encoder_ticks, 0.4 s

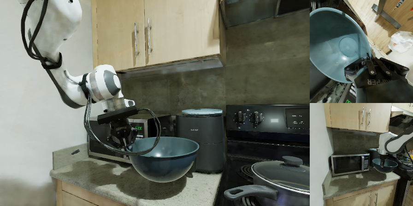R joints -1 -1 10 -133 -19 137 -11, 530 46 171, 13 -20 -97, -54 81 -24, 6. Camera 6 -291 366, 92 38 0, 38 -92 -3
2038,2037,2159,535,1837,3608,1927,6

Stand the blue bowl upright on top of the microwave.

2059,1902,2164,539,1910,3491,1790,0
